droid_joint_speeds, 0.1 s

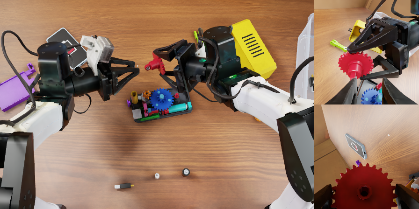R joints 21 105 54 12 -35 86, 389 8 109, 39 77 -51, -55 -25 -80, 63. L joints -5 95 39 27 60 0, 356 77 152, 37 -90 -24, -79 -44 43, 23. Camera 19 35 906, 31 -2 -95, -1 -100 1

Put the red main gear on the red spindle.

[0.01, -0.03, -0.29, 0.65, 0.00, 0.49, 0.78, 0.00, 0.00, 0.00, 0.00, 0.00, 0.00, 0.75]
